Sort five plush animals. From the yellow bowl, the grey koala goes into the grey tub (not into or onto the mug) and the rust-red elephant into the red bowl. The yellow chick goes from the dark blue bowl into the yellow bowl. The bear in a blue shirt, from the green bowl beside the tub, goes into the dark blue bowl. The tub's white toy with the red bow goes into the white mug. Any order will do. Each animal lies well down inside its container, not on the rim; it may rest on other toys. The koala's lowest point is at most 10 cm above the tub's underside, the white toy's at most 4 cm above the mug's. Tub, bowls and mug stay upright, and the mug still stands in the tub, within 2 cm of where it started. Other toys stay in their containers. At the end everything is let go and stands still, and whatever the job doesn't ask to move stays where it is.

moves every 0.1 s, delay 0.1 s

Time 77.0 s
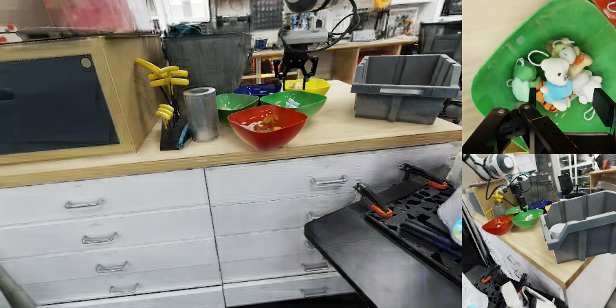C529 R551553446501600503402500520062e609437351

R504498509497494501500
R503498508496494501500
R503498507496495501500
R502498507496495501500
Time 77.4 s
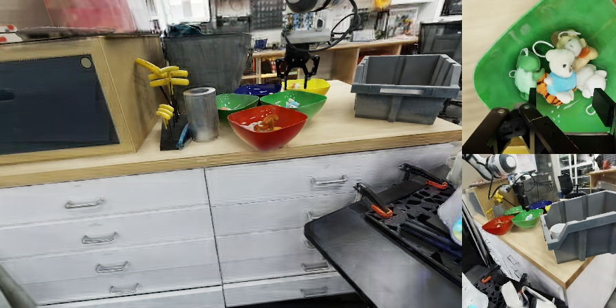C529 R553553448501600503401500516062e608437353

R501499504496496501500
R499499502497497501500
R498499500497497501500
R498498500497498501500
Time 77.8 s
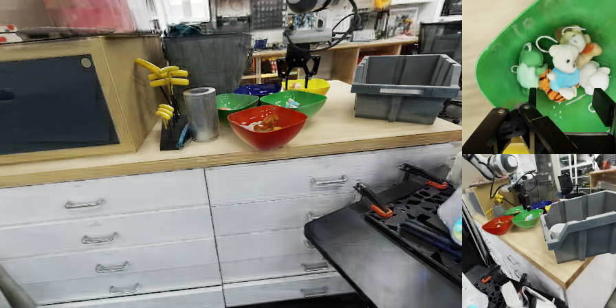C529 R554553450501600503401501514062e608438353

R498498500497498501500
R497498500497498501500
R497498500497498501500
R497499500
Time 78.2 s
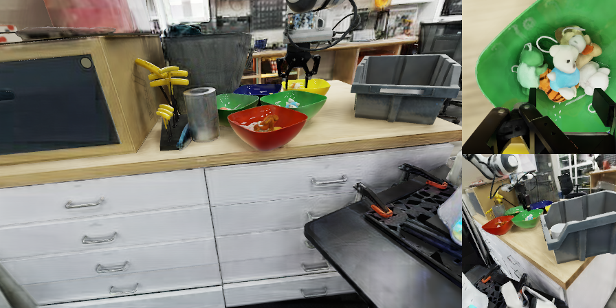C529 R554553450501600502401501513062e608438354

R498500500
R498500499
hold
hold
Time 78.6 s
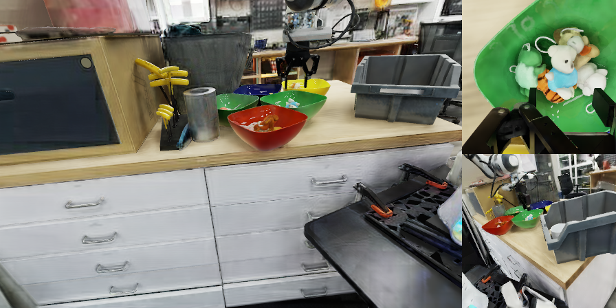C529 R553552450500600500401500512062e608438354

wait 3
R499510500
R497520499
R497530500
R496534501
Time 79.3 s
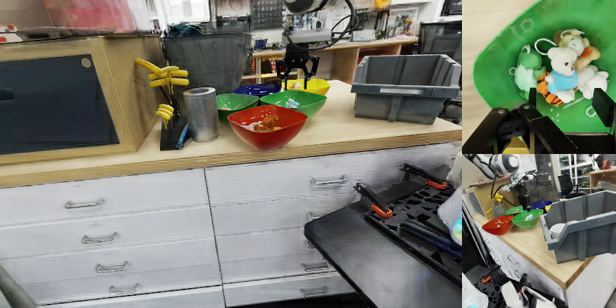C529 R553554449501600499401501511062e607439356

R496532501
R497527501
R498520500
R499515500
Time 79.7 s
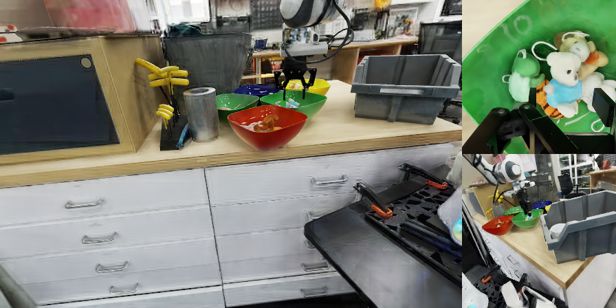C529 R552563450501600498401501511062e605440360

R499513500
R499512500
R499513500
R500513500
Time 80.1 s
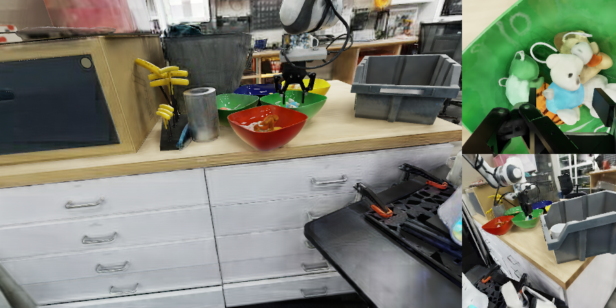C529 R552566450501600498401501511062e604441361

R500512499
R500509499
R500506500
R500504500
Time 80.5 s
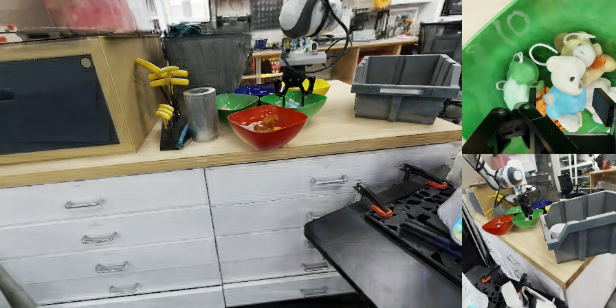C529 R552569450501600498401501511062e603442363

R500503500503501501500
R500503500
R500503499
R501503499
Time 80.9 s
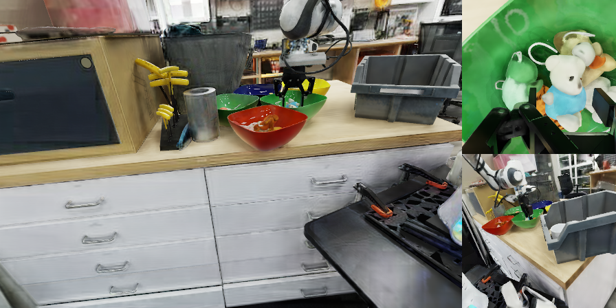C529 R551569450500600499401500511062e603442363

R501501498
R501499499
R501498499
R501497499
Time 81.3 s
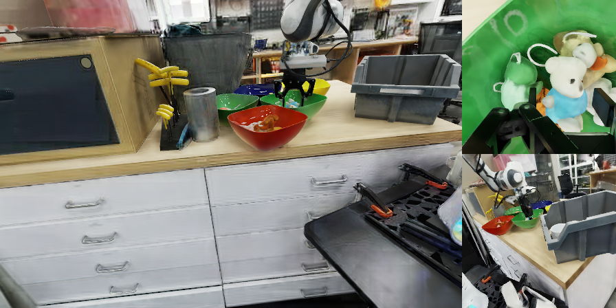C529 R551571450499600500401499512062e603442363

R501497499
R501497499
R501498499
hold
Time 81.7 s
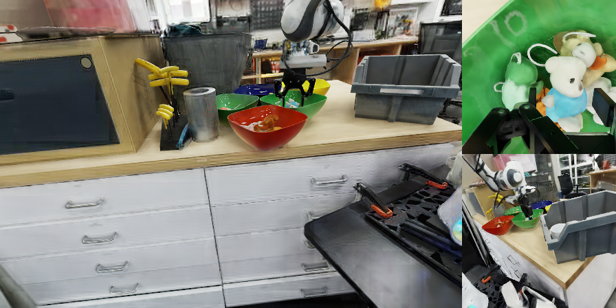C529 R551570450500600500401499512062e603442362

hold
hold
hold
hold
R500500500499500500460
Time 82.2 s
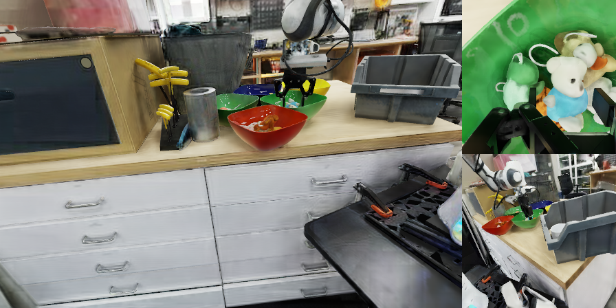C529 R552570450500600501401500512062e604442362

R500500500499500500460
R500500500499500500460
R500500500499500500460
R500500500499500500460
